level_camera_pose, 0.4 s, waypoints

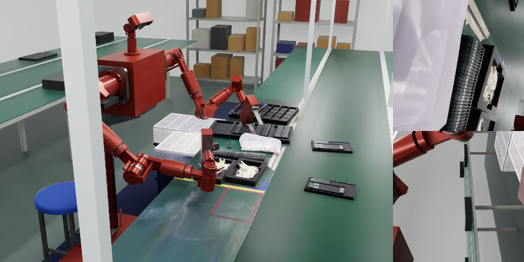R 34 689 1792, -5 0 100, 0 100 0, 71. L 308 758 2098, 28 47 -84, 15 -88 -45, 94. Camera 841, 0 34 94, 100 0 0
R509672698495500600500600500071 L577690775528547416515412455094

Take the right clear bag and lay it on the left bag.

R509672698495500600502600500072 L576685776528545415514411457094
